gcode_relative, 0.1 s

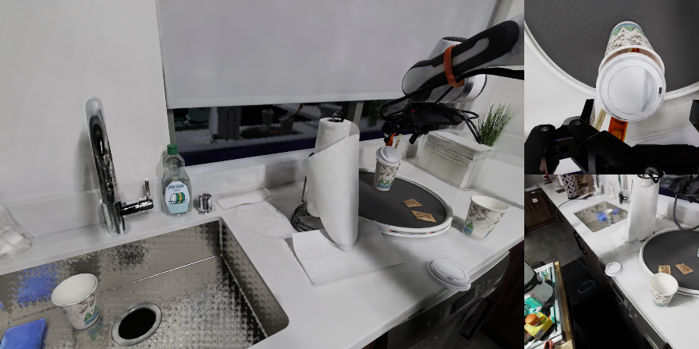R 758 -218 215, 35 -13 -93, 33 94 -1, 89. Camera 140 560 468, 83 -36 -42, -37 -93 5

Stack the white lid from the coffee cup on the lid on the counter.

G91 G1 X0.4 Y-0.4 Z-0.2
